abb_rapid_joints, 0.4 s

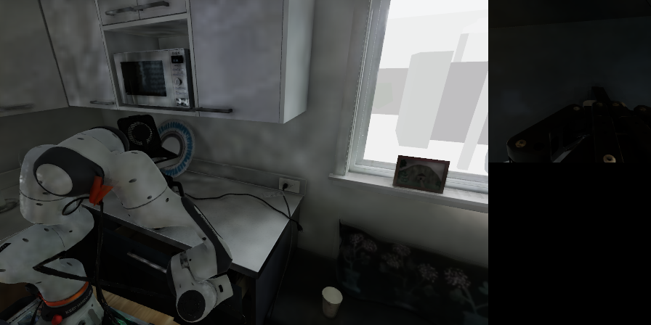R joints -84 24 13 -140 71 135 -134, 268 -351 114, 68 25 -69, -6 95 30, 0. Camera -299 -721 885, 86 35 -37, 37 -93 -2
MoveAbsJ [-84.0,24.4,12.8,-140.2,70.7,134.9,-133.7], vmax, fine, tool0;
g_MoveTo 0.0;

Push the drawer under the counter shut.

MoveAbsJ [-82.0,32.4,16.3,-132.6,75.8,135.7,-134.6], vmax, fine, tool0;
